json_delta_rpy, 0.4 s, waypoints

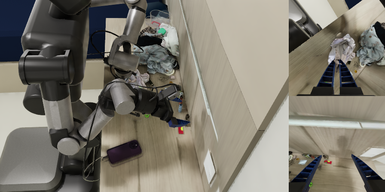R 444 -216 261, 83 13 -54, 15 -99 -1, 102. L 217 116 115, 0 47 -88, 57 73 38, 11. Camera 255 -863 1149, 4 64 -77, 100 -6 0

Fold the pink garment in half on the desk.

{"left": {"position": {"x": 3.6, "y": -2.5, "z": -8.5}, "rotation": {"roll": 0.6, "pitch": 0.0, "yaw": -0.5}, "grip": 0.00}}
